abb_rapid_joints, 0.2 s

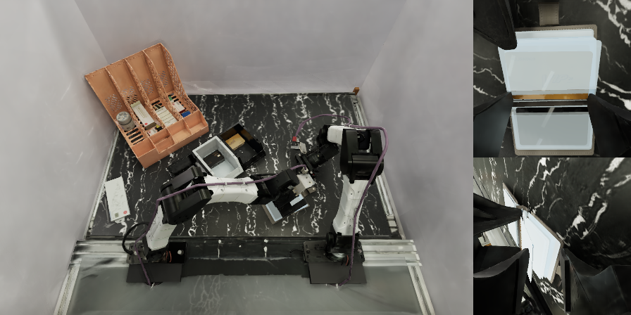R joints -3 123 74 -68 -47 -44, 259 -209 26, -27 74 -61, 36 -51 -78, 37. L joints -68 118 78 -9 -1 -1, 186 -159 30, 26 -58 -77, -91 -41 0, 84. Camera -182 10 962, 51 1 -86, 0 -100 -2
T_ROB_R: MoveAbsJ [-2.8,123.1,74.3,-68.1,-46.8,-43.8], vmax, fine, tool0;
T_ROB_R: g_MoveTo 36.7;
T_ROB_L: MoveAbsJ [-68.5,118.3,77.6,-9.5,-1.4,-1.0], vmax, fine, tool0;
T_ROB_L: g_MoveTo 84.4;

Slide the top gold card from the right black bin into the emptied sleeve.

T_ROB_R: MoveAbsJ [-3.7,122.7,74.1,-74.9,-48.6,-44.2], vmax, fine, tool0;
T_ROB_R: g_MoveTo 38.0;
T_ROB_L: MoveAbsJ [-68.6,116.7,75.4,-8.9,-1.5,-0.9], vmax, fine, tool0;
T_ROB_L: g_MoveTo 79.5;
